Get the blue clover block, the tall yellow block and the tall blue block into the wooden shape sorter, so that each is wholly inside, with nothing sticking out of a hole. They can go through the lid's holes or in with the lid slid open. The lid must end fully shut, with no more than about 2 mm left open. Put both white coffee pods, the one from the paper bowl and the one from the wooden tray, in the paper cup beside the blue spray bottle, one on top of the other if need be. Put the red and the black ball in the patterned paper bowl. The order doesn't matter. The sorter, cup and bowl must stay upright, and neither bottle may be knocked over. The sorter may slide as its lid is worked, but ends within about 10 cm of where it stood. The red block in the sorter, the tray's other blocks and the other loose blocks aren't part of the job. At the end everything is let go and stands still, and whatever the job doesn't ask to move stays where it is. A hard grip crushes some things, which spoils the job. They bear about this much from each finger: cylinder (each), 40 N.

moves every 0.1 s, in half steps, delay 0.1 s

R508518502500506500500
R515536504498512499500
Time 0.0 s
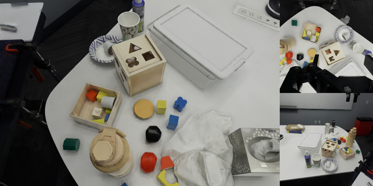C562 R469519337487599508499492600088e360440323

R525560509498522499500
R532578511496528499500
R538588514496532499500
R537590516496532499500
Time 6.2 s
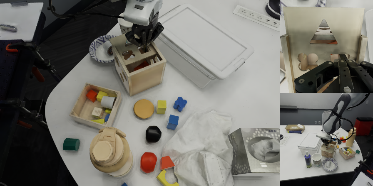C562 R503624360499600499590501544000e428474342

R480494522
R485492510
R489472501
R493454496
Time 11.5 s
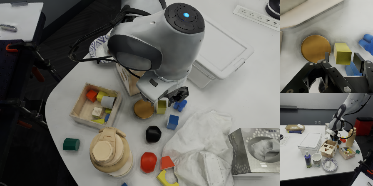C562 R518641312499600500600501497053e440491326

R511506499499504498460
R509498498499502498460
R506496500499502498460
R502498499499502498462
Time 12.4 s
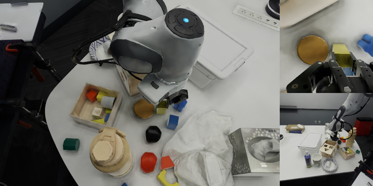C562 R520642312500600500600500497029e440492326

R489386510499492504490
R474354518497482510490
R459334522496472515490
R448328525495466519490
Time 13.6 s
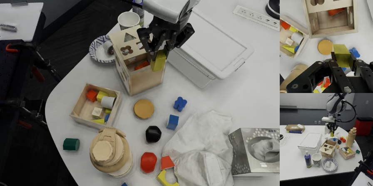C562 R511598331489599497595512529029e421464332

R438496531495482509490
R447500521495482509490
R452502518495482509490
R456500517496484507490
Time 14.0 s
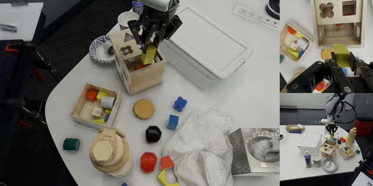C562 R506600337486599495593515535029e420463335

R464496511497486505490
R469498506495488505490
R472498503495488505490
R475502502495490505490
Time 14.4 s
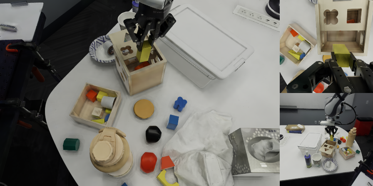C562 R503601340484599494591517538029e420463336

R475504502497490503490
R477508500497490503490
R480506499497490503490
R485504496495490503490
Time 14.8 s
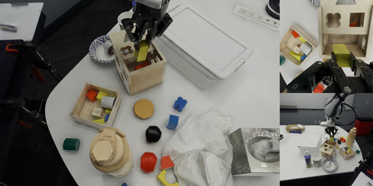C562 R501602342483598494590518540029e420463336

R489502495496492501490
R489500493496492501490
R489500493496494501490
R490500491496494501490
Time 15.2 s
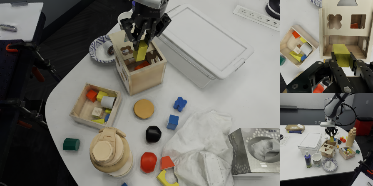C562 R501602342483598493589518541029e420463337

R491498494
R495498495
R497496495
R499494496
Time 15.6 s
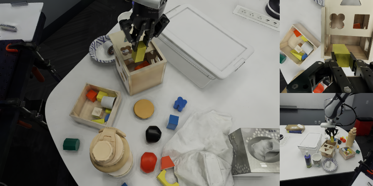C562 R500603342482598492588519542029e420463337

R499494496
R499494498
R498494499
R498496499
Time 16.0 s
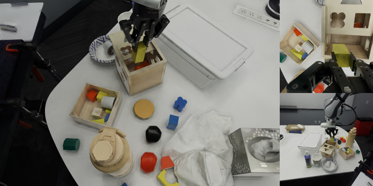C562 R500603341483598491588520542029e419463337

hold
hold
hold
hold
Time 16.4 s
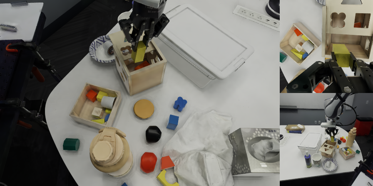C562 R500602341483598491588519542029e419463337

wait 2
R504518501
R506534502
R506560502
R506582502
R508598502
R507606504
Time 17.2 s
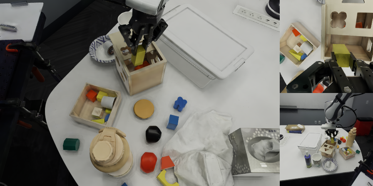C562 R499609340483598491588519543029e422466338

R511604507
R514598508
R518586511
R519578513506502502490
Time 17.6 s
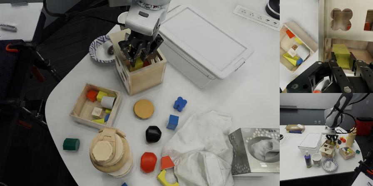C562 R498622339483598489588520543029e427472339

R519570515506504502490
R517564515506504502490
R517550515506504502490
R515536514506504502490
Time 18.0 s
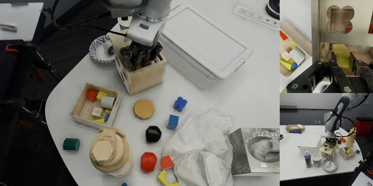C562 R498629339483598489588520543029e430477340

R515526514506504502514
R515520514506504502508
R513518514506504502508
R511518513506504502500
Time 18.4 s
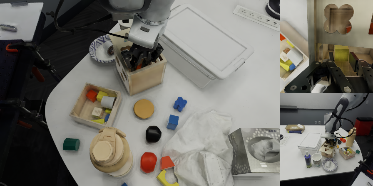C562 R499630340484598489588519543036e431478340

R508496510506502502500
R505474505
R501428502
R498388501
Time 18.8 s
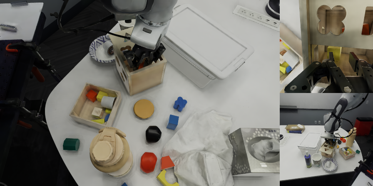C562 R501629341484598492589518543036e431477339

R492362498501510502500
R490352491500520500500
R495386464499532496500
R501424440500544494500
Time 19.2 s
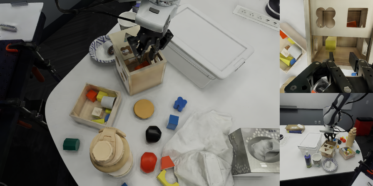C562 R506612341486599494591515538036e427471337

R506474425500546494500
R513510421499544496500
R521532423498540493517
R532544428498538493517
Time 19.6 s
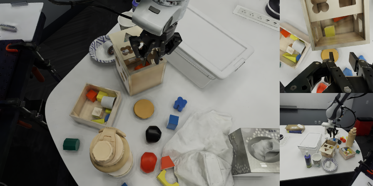C562 R508609329488599498597512520040e426469334

R541552430496536493513
R548554430496534493500
R552556429496534491500
R554554430498534491500
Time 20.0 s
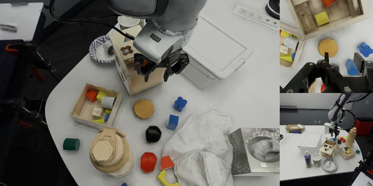C562 R514617319492600499600508504054e430474330

R555552428498534491500
R554548430498534493500
R543536449497526495500
R539530456497524495500
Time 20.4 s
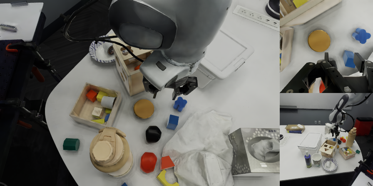C562 R520624308495600501599505490054e435481327

R535524464495522495500
R532520465495520495500
R530518467497518495500
R523514475497514497500
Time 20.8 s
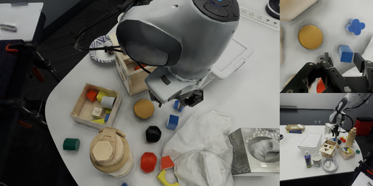C562 R524627304498600501598503483054e437486324

R521512477497514497500
R518510480497512497500
R515508481497512497500
R515508481496512499500
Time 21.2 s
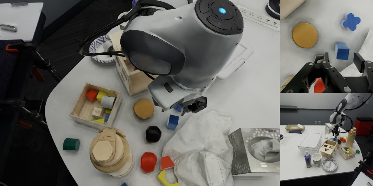C562 R526629301499600501598501479054e439489323

R513508481496512499500
R513508481496512499500
R510506486498510499500
R507504489498508499500
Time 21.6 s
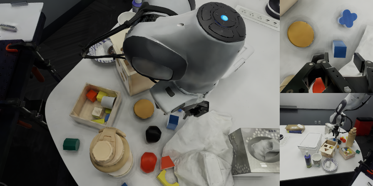C562 R527630299500600501597501476054e439490322

R506500493498506499500
R503500497
hold
hold
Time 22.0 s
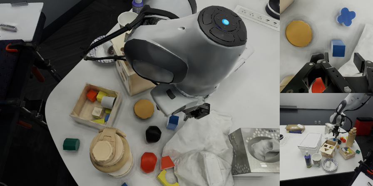C562 R528630298500600501597500475054e439491322

hold
hold
hold
hold
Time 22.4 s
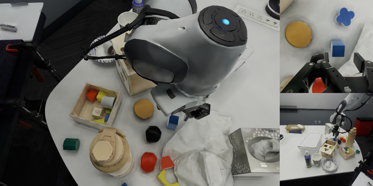C562 R528630298500600501596500474054e439491322

hold
hold
hold
hold
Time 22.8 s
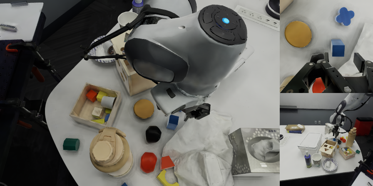C562 R528630298500600500596500474054e440492323

R501514498
R501528498
R501548498
R502562499
R504562499
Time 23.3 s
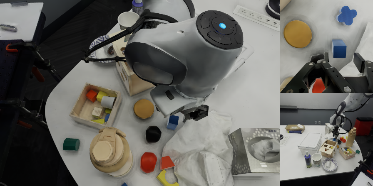C562 R527635298499600500597501474054e441494323

R508556500
R510536503
R510520503
R509506505502502499460
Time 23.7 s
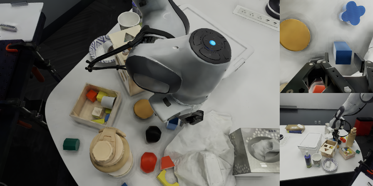C562 R527642297499600498597501474054e442499323

R509500505502502499460
R507498504502502499460
R503498503502502499461
R501500504504502499471
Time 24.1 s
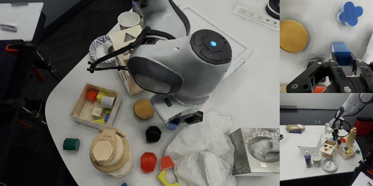C562 R528642297500600498596500473029e443500323

R499500504504500499471
R499482504502500499471
R499464504
R491428516502492499490
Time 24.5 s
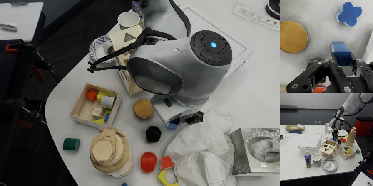C562 R529641297500600499596500473029e442499323

R484396531501484496490
R465370555502472494490
R445358572502462492490
R432354583500456492490
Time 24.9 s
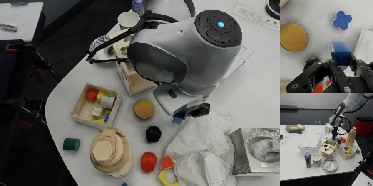C562 R531629302504600501598496480029e439490324

R432390561499466496490
R426392559497466495490
R426396559498462493490
R424390569498458491490
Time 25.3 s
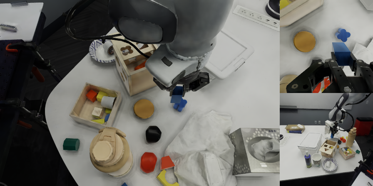C562 R526614313508600502600492495029e431475327

R425396573498458491490
R425404571498462491490
R426420569498464493490
R426434567498466493490
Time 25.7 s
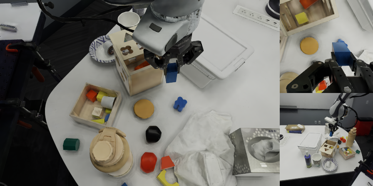C562 R521601324513599505598487511029e422465329

R426456569496464493490
R430472568496466491490
R439484550496472493490
R446498539498474493490
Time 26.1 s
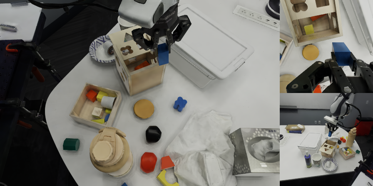C562 R514597335516599507596483524029e416459330

R453504529497476495490
R458508524497478495490
R463508521497482495490
R469502515497484495490
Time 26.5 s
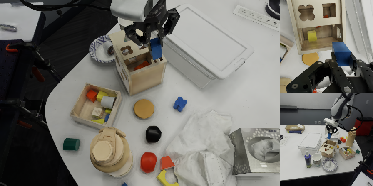C562 R511599340517598508593481532029e415458331

R472502511499486496490
R475504508499488498490
R478506506499488498490
R478508506499488498490
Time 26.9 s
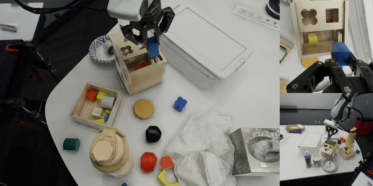C562 R509601343518598508591480536029e415458332

R480510507499488498490
R482510506499490498490
R485508502499492498490
R486504498499494498490
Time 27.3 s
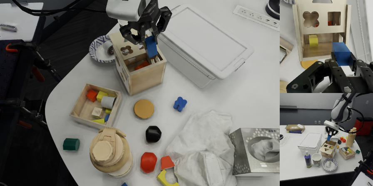C562 R508602344518598508590480538029e415458332

R486502496499494498490
R486500496
R486500496
R488500497
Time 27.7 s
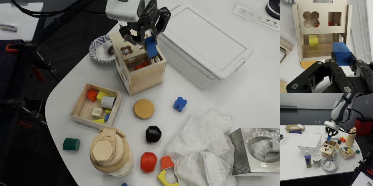C562 R508603344519598508589479540029e416459332

R490496497
R494494498
R496492501
R498492501
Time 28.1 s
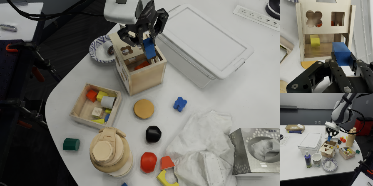C562 R507603343519598508589479541029e415458332

R498492501
R498494499
hold
hold
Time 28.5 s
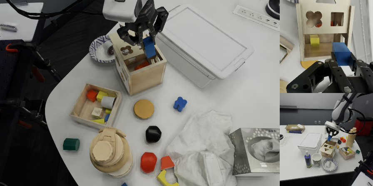C562 R506602344520598508589479541029e415458332

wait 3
R498520501498500506490
R497536503497500510490
R497562503497500510490
R503584503497500505490
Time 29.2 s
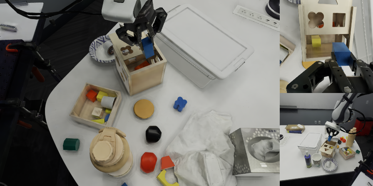C562 R505604344517598508589481541029e416459332

R509598505
R517606505
R521604506
R524600504
